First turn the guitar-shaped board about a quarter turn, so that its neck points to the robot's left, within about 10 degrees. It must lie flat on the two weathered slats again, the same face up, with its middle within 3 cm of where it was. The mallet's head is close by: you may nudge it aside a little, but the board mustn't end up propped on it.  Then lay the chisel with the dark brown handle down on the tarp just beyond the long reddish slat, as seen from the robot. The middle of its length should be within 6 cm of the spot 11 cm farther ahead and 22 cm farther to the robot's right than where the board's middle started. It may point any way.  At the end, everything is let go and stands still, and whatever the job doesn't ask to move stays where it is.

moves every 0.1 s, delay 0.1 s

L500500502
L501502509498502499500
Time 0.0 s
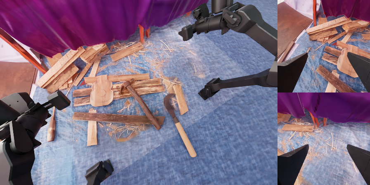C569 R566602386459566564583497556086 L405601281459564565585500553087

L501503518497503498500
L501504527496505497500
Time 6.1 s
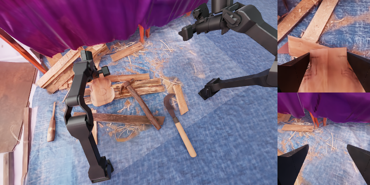C569 R566602386459566564583497556086 L426659344485593535592501539074

L489499495500487500490
L489500494500486500490
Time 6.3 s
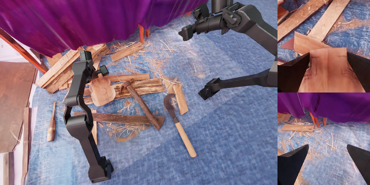C569 R566602386459566564583497556086 L424659342481593533588501548074

L490500495501487500490
L490500494500488500490
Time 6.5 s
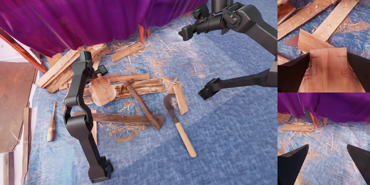C569 R566602386459566564583497556086 L422659341478592531583501556074

L489500491500485499490
L491499493500487499490
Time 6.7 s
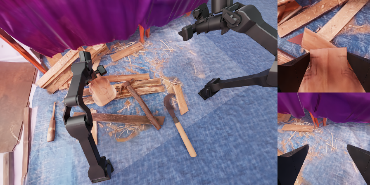C569 R566602386459566564583497556086 L420659340475592529578502563074

L491500492500487500490
L490499491500486500490
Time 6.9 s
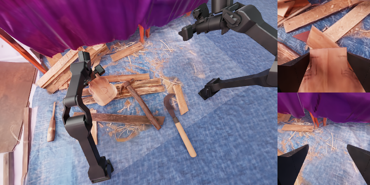C569 R566602386459566564583497556086 L418659338473593526571501570074

L492499492501488500490
L492498491501487500490
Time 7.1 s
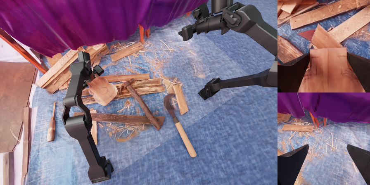C569 R566602386459566564583497556086 L416659337470593523564502577074

L492500489500485500490
L493499491500487500490
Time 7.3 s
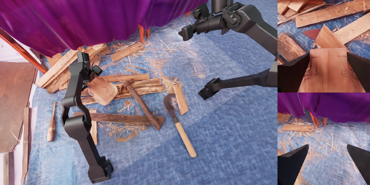C569 R566602386459566564583497556086 L415659335468592522560502580074

L494500491500488500490
L493500489500486500490
